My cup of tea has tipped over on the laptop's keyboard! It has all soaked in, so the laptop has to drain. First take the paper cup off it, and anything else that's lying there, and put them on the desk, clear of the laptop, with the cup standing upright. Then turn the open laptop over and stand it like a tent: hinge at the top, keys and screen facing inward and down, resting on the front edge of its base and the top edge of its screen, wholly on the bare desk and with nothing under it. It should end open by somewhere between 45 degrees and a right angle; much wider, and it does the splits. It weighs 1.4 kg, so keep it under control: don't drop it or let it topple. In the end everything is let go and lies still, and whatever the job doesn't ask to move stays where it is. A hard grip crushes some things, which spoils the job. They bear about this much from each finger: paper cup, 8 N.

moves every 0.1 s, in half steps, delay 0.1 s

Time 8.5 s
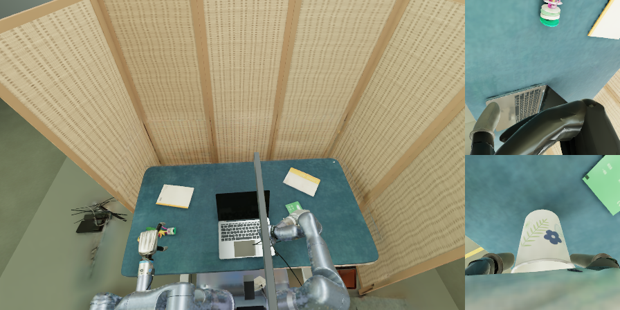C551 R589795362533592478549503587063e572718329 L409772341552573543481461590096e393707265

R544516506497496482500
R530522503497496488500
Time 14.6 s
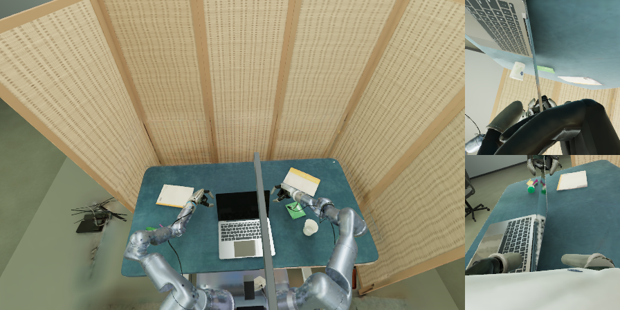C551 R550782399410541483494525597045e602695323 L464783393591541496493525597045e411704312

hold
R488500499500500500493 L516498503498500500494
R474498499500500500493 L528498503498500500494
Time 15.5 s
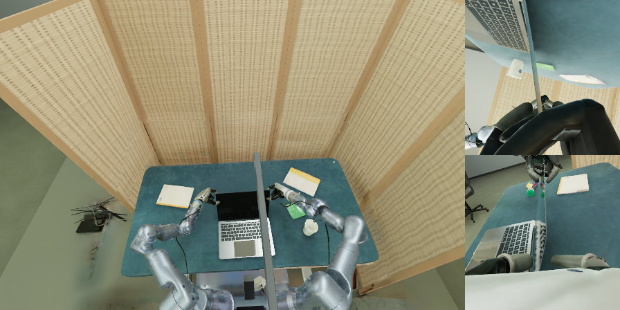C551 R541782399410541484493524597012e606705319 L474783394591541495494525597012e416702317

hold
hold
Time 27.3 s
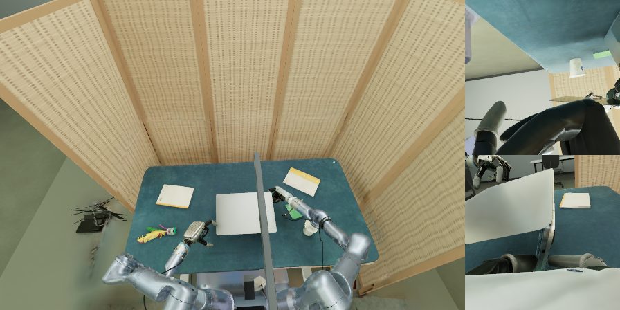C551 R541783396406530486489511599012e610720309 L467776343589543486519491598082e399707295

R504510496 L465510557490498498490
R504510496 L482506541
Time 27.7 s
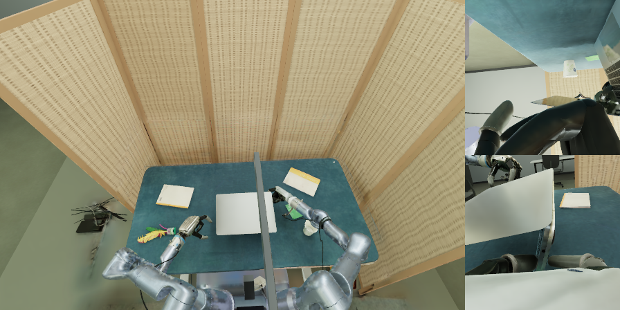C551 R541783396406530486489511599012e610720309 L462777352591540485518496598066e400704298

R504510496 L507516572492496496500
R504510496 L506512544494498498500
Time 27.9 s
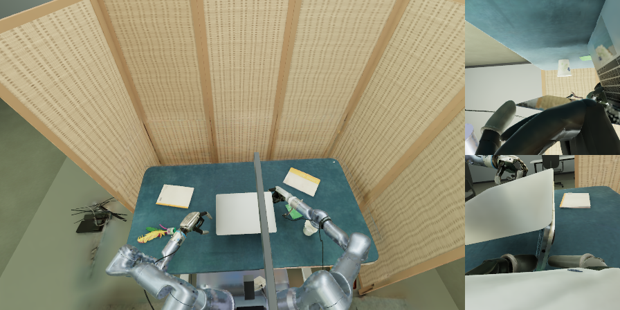C551 R541783396406530486489511599012e610720309 L462778358592538486516498599061e402705301

R504510496 L504512546494498498494
R504510496 L503516560490496494493
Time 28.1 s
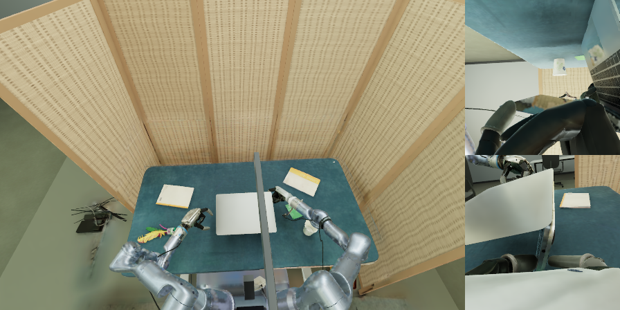C551 R541783396406530486489511599012e610720309 L463779363592536486515500599060e404705303

R504510496 L507516572490496496500
R504510496 L506514546492498498500
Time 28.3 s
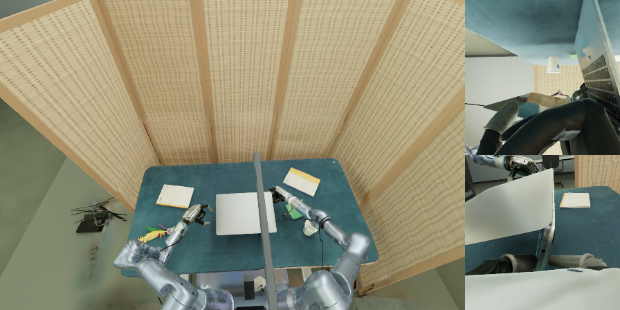C551 R541783396406530486489511599012e610720309 L463781370593533486514503599055e406706306

R504510496 L506512546494498498494
R504510496 L504516554492496496494
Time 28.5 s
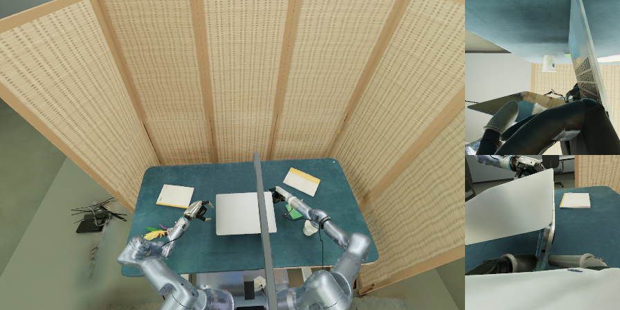C551 R541783396406530486489511599012e610720309 L464782375594531486513505599053e408707309

R504510496 L506512554492496496500
R504510496 L504512542494498498500
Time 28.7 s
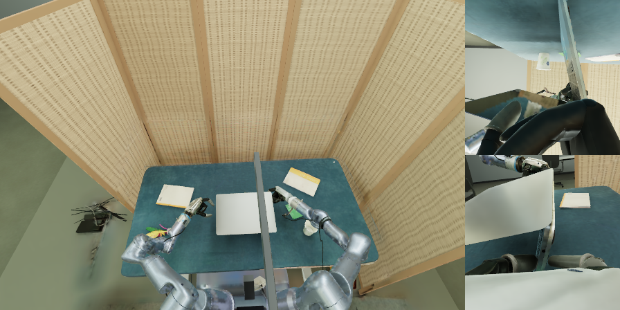C551 R541783396406530486489511599012e610720309 L464783381595528487511507599049e411709311

R504510496 L503508526
R504510496 L503508520496500500500
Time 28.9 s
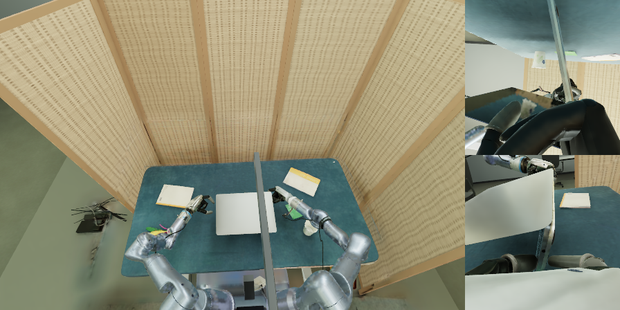C551 R541783396406530486489511599012e610720309 L464783385595527487511509599049e413710313

R504510496 L503508520
R504510496 L501508520498498500500
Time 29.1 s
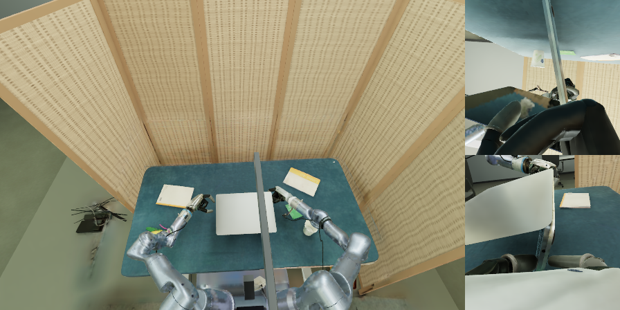C551 R541783396406530486489511599012e610720309 L465784387596526487511510599049e414710313

R504510496 L501508516
R504510496 L499506516496498500500
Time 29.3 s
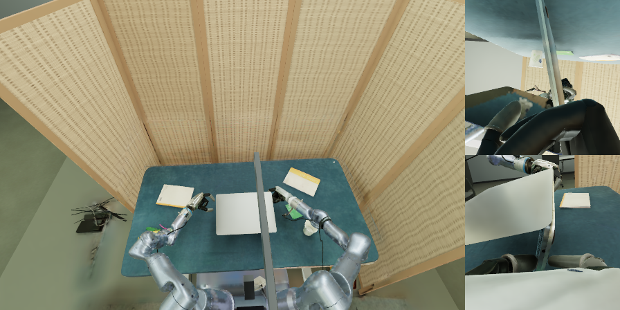C551 R541783396406530486489511599012e610720309 L465784388596526487510510599049e415711314

R504510496 L499504516
R504510496 L501506514498500500500
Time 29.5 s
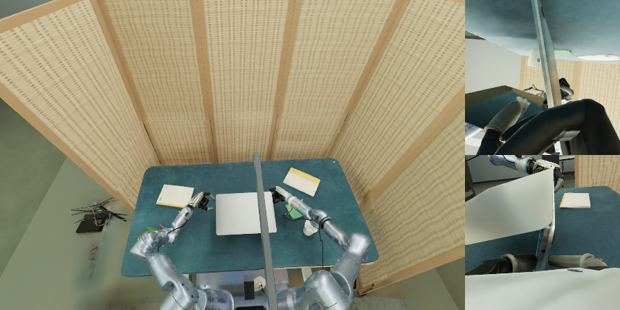C551 R541783396406530486489511599012e610720309 L465785390596525488510511599049e416711315

R504510496 L501506514
R504510496 L500506508
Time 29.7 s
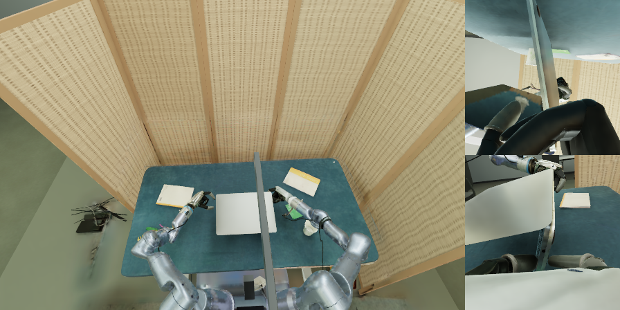C551 R541783396406530486489511599012e610720309 L465785392596524488510512599049e417712315

R504510496 L498504502
R504510496 L498504500
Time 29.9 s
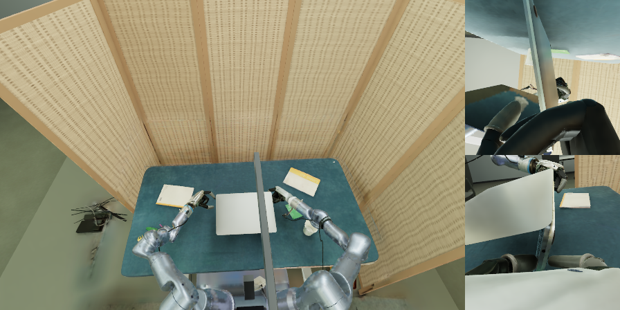C551 R541783396406530486489511599012e610720309 L465785392596525487510512599049e417712316

R504510496 L498504500
R504510496 L498504500
R504510496 L498504500
R504510496
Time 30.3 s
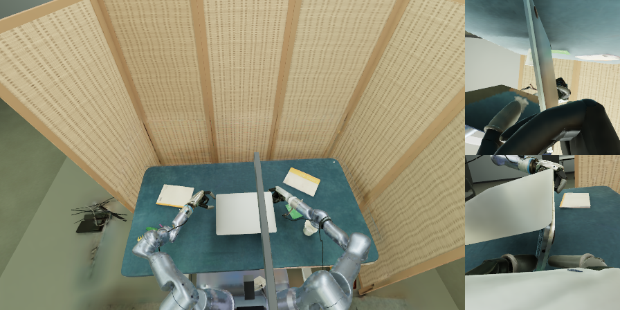C551 R541783396406530486489511599012e610720309 L465785392596525487510512599049e417712316

R504510496
R504510496
R504510496
R504510496
R504510496
R504510496
R504510496
R504510496 L514500501500500498494
R504510496 L528500501500500498494
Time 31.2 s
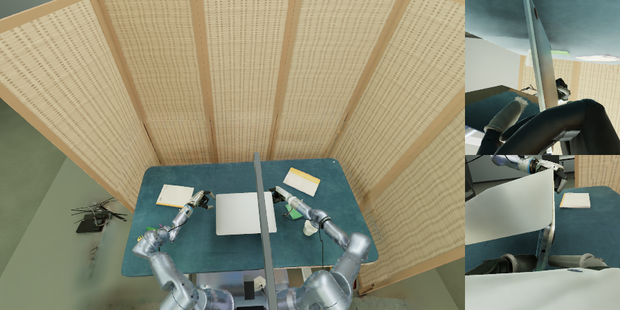C551 R541783396406530486489511599012e610720309 L465786392596525487510512599047e417713316

R504510496 L540498502498500498491
R504510496 L542496502498500498493
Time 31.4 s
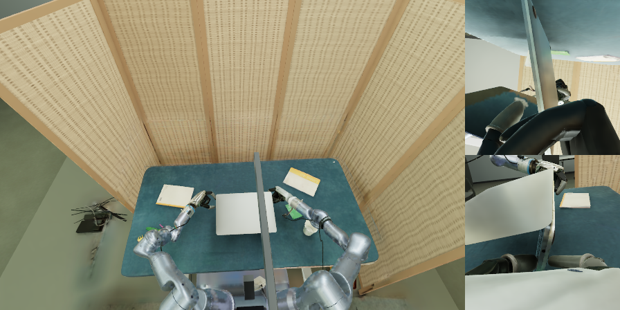C551 R541783396406530486489511599012e610720309 L468786392596525487510512599041e418713316

R504510496 L534496502500500498491
R504510496 L526498501500500498493
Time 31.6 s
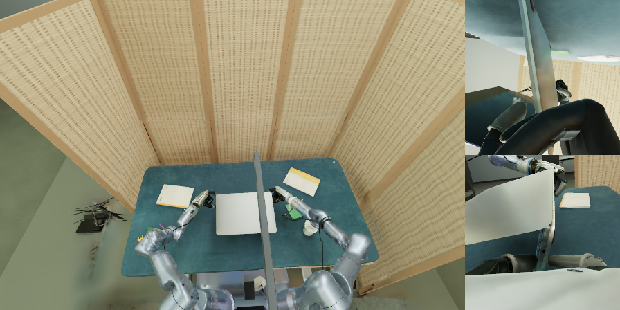C551 R541783396406530486489511599012e610720309 L472786392596525487510512599034e419713317

R504510496 L514498501500498498472
R504510496 L506498500500498498474
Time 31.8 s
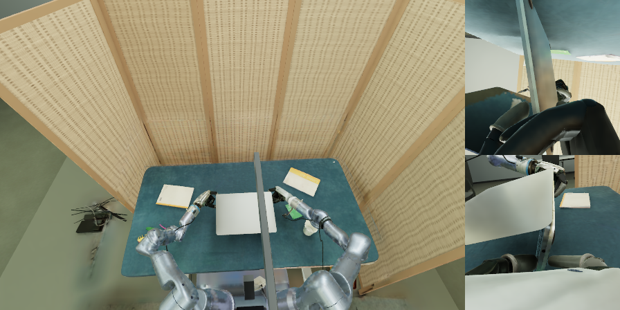C551 R541783396406530486489511599012e610720309 L474786392596525487510512599020e419713317

R504510496 L500498502500500498493
R504510496 L502498502500500498493
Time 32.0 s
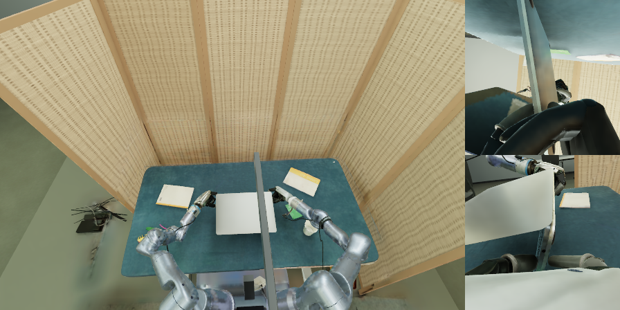C551 R541783396406530486489511599012e610720309 L475786392596525487510512599012e420713317

R504510496 L500498500500500500493
R503506484504500498492 L500496490504500500493
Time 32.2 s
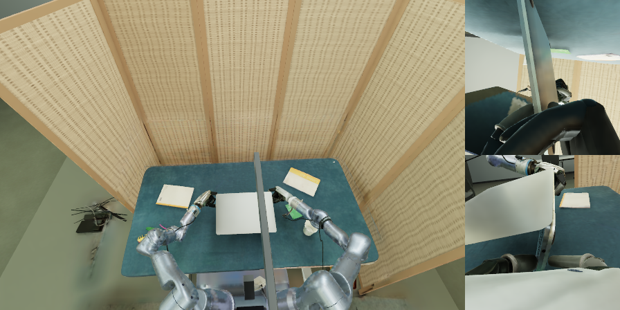C551 R541783396406530486489511599012e610720308 L475786393596525487510512599012e420713317

R503502474508500498492 L501494478510500500493
R502498460514500499492 L504492464516500499493
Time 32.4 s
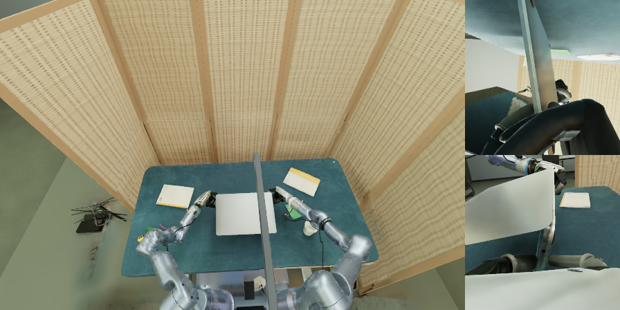C551 R541783394406531486489509599012e611722306 L475785391596526488510510599012e419714316

R502496452518502501492 L502494456518500499493
R502500446520502503492 L502496448520500499492
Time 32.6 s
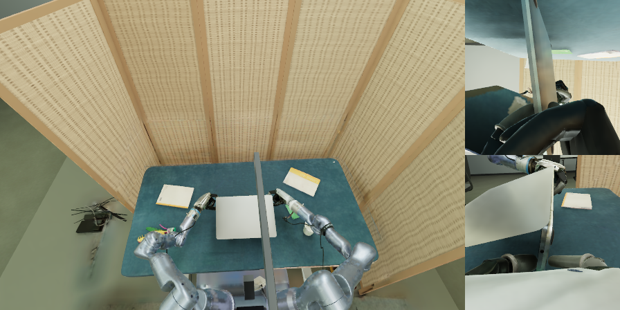C551 R541782390406533488488503599012e613727299 L475785388596527490510503599012e417715314

R503502442520502503492 L504498444522500499493
R503508440522502503492 L505504442522500497493
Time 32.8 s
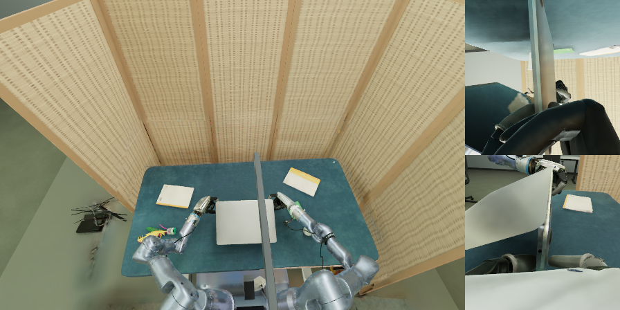C551 R541782385406533491489495599012e612733289 L475784382596528492510495599012e415719311

R503510440522502501492 L505508442522500497493
R502516446520502501492 L504512444522502499493
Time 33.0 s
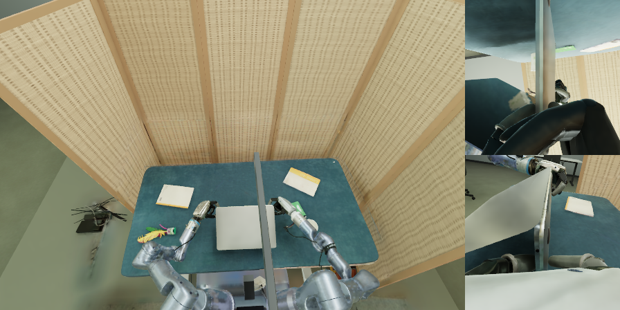C551 R542782379406533494489486598012e610739279 L475785377596528495509487599012e415724308

R502516454518500503492 L506512452518502501493
R501514470510500502492 L505510468510502500493
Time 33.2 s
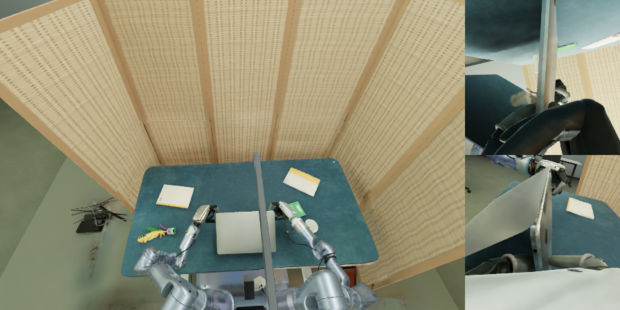C551 R542783373406533497489478597012e606744272 L475786372596529497509479597012e415728304

R501514476508502500492 L505510472508502500493
R501514476510502498492 L505512472508502500493
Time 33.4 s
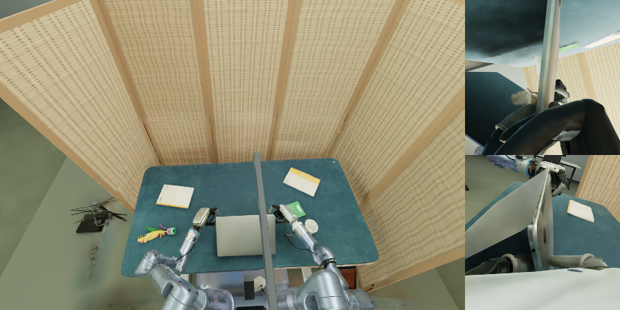C551 R542784370405533498489474596012e603746267 L475786369596529498509475596012e415731302

R503514478508500500492 L505512474508502498493
R503514482506500500492 L505512478506502498492
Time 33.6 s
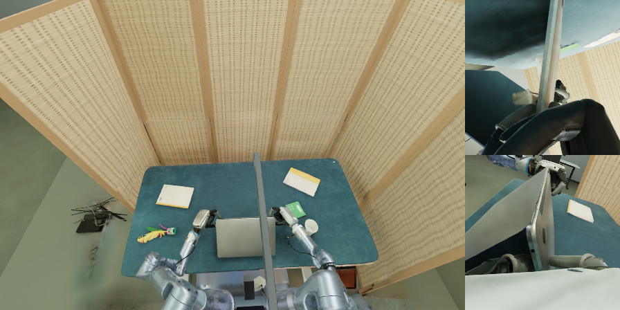C551 R542785368406533500489471595012e601747265 L475787367596529499509471595012e416734300

R503514486 L505510480504502500492
R503512486504500500492 L505510482504502500492
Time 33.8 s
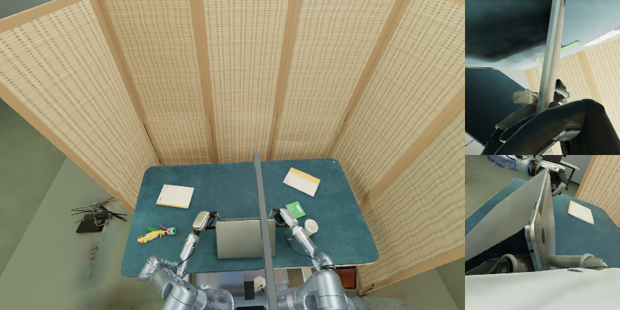C551 R542785367405532500489468594012e599748263 L475788366596529500509469594012e417736299

R502512490 L505510484
R502512490502502500492 L505510484502502500492
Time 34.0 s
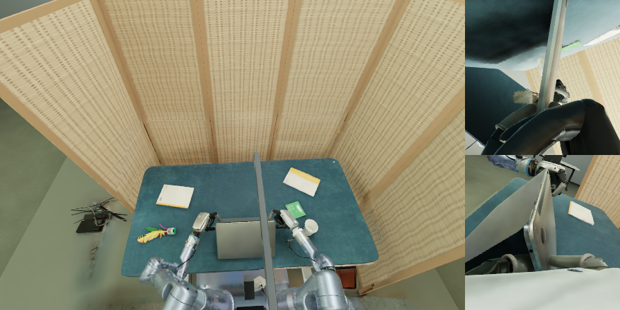C551 R542786365405532501489467594012e598749262 L475788365596529501509467594012e418737298

R503514488504502498492 L505510484502502500492
R502512490e502498498 L505510486
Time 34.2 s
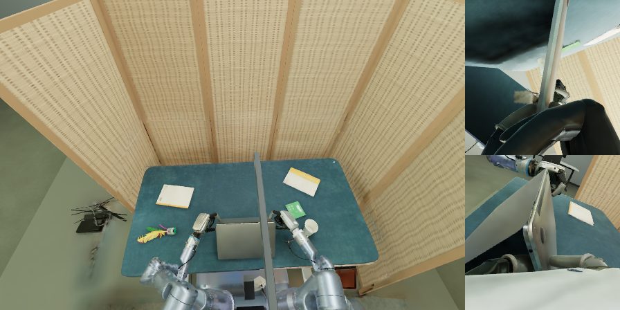C551 R542786364405532502490465593012e597749261 L475789364596529501509465593012e419738297

R502510496e510496502 L504508490
R502508498 L506506492
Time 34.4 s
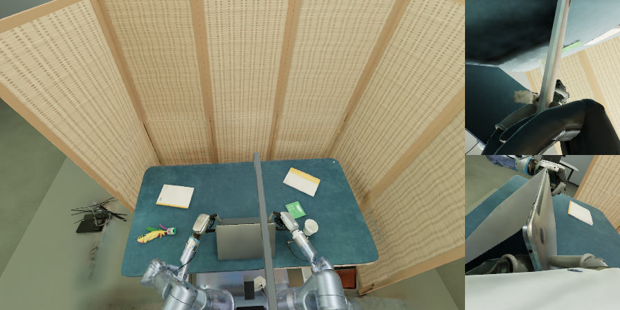C551 R542787364405532502490464593012e597749261 L475789363596529502509465593012e419739297

R502506498 L506506494
R502506498 L504506494
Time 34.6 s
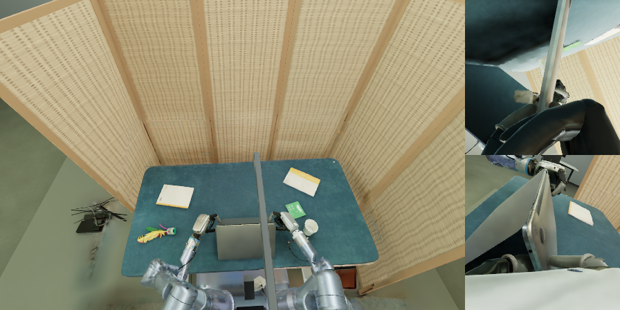C551 R542787364405532502490464593012e597749261 L475789363596529502509465593012e419739296

R502506500 L504504494
R502506500 L506504494
R502506500 L504504494
R502506500 L504504494
R502506500 L504504496
R502506500 L504504496
R502506500 L504504496
R502506500 L504504496
R502506500 L504504496
R502506500 L504504496
R502506500 L504504496
R502506500 L504504496
R502506500 L504504496
R502504500500500500514 L502502496500502500514
L502502498
R508502500500500500506 L496502500500500500507
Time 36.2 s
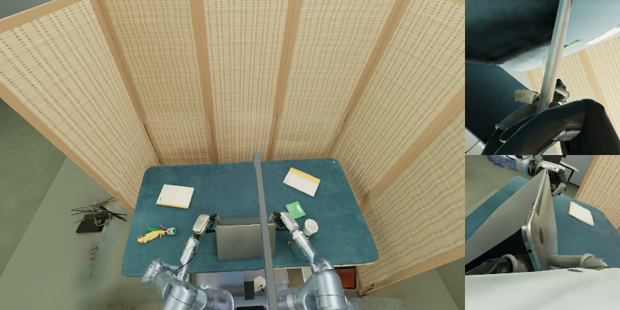C551 R542787363405532502490464593014e598749261 L476789362596529501510465593014e419739296

R510494502 L486498503
R528490503502500500506 L466494504502498500507
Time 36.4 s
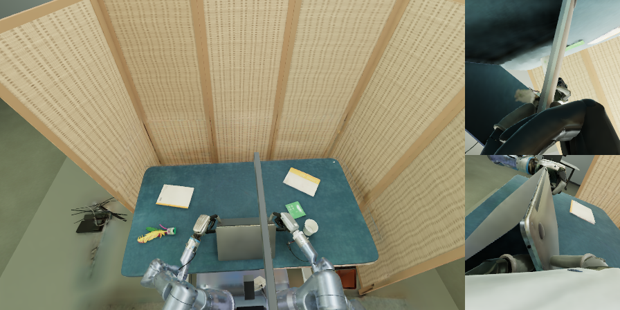C551 R543788363406533502489465593016e598749261 L476790362596529500511466593015e419739296

R542486504502500502506 L448492506502496502507
R556478506504500502506 L428486507504494502506
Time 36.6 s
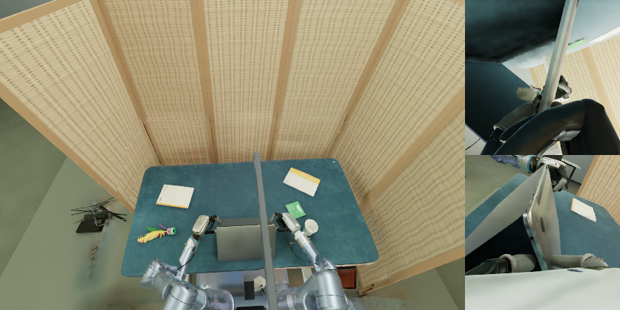C551 R546789363406534501489466593016e600748262 L474790361596528499511467594017e418739296

R562470507504500502505e542472512 L424476507504496500505
R558458507504500502513e544468506 L428464507506496502514
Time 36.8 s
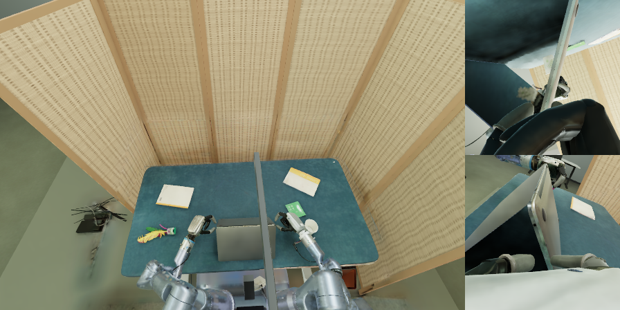C551 R552788363406534502489466593018e603746263 L467790361596528499511468594019e416737295

R548450504504500502513 L438454507506496502513
R534442504504498502523 L452446508504496500524
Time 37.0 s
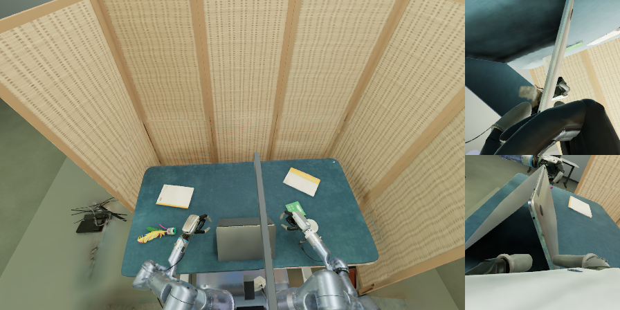C551 R558785364406534502490466594025e607742263 L461787361596529499511467594026e413734294

R530440503504500502520 L458444508504496500520
R524446503504500502521 L466450508504498500522
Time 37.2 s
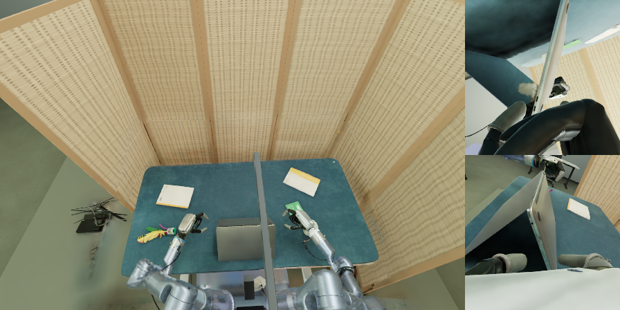C551 R562781364406534501489466593039e610739262 L458782361596529499510468594040e409730294

R518452503504500502515 L472456507506498500515
R510468502504500502508 L482470507506498500508
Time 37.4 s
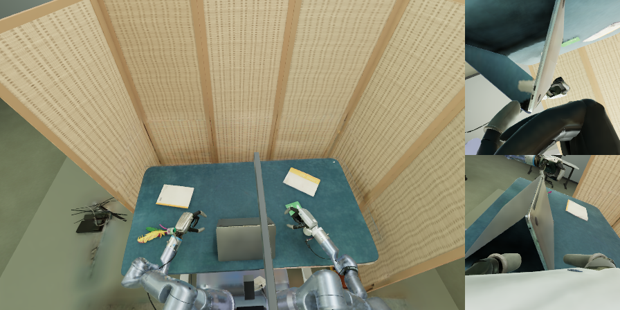C551 R564777364406534502489466593051e612737261 L455779361596529499511468594053e407726295

R502480502 L488482507
R498486502 L492488508
